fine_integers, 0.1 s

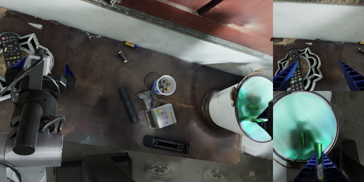R 246 -435 301, -10 -36 -93, -98 20 3, 13. L 439 232 201, 80 -9 -60, -11 -99 1, 103. Camera 297 200 866, 8 -34 -94, -3 -94 33
24607,-43533,30126,17887,-21691,3078,1311,43858,23161,20109,27559,-1469,13833,10340

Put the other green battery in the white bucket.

24723,-46712,29852,18130,-21811,3132,0,43858,23161,20109,27559,-1469,13833,10340
